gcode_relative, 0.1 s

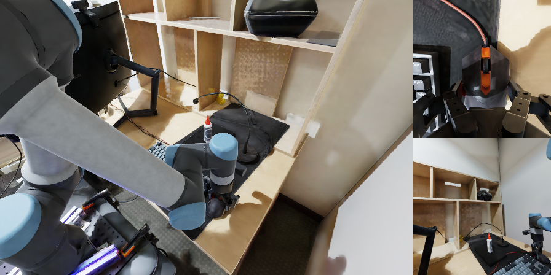R 425 -288 29, 0 0 -100, -6 -100 0, 63. Camera 114 -456 646, 61 45 -66, 59 -81 0

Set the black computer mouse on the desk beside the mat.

G91 G1 X-0.4 Y0.2 Z0.0 A0.0 B0.0 C0.0 S23.3
